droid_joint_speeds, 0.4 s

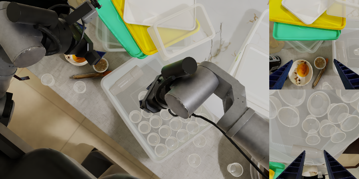R joints -91 -29 82 -90 -92 58 72, 312 104 86, -7 28 -96, -99 -14 4, 47. L joints -3 38 27 -139 52 102 87, 340 326 166, 55 -13 -82, -25 -97 -2, 103. Camera 173 41 821, 18 14 -97, 61 -80 0

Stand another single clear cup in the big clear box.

[-0.01, -0.22, -0.02, -0.30, 0.13, 0.31, -0.02, 0.54, 0.00, 0.00, 0.00, 0.00, 0.00, 0.00, 0.00, 0.00]
